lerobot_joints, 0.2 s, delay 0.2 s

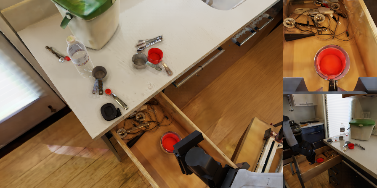R joints 14 116 32 35 14 16, 341 53 -98, 67 -9 -74, -13 -99 0, 30. Camera 370 238 615, 34 -30 -89, -64 -77 1
{"j1.pos": 13.8, "j2.pos": 116.2, "j3.pos": 31.8, "j4.pos": 34.6, "j5.pos": 14.1, "j6.pos": 16.1, "grip.pos": 40}

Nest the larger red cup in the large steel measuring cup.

{"j1.pos": 12.2, "j2.pos": 106.2, "j3.pos": 31.5, "j4.pos": 28.6, "j5.pos": 13.3, "j6.pos": 13.4, "grip.pos": 40}
